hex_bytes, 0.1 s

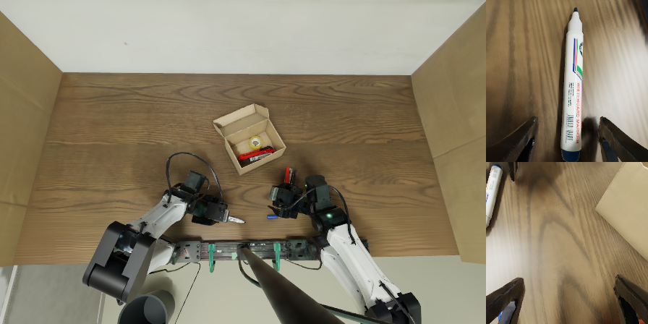R 137 817 144, -67 67 31, 24 -19 95, 68. L -65 887 89, 55 82 -14, -22 -1 -97, 45. Camera 903, 3 95 32, 100 -3 0

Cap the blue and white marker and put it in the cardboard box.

7B477080583F83079A4AC800800800800800800885
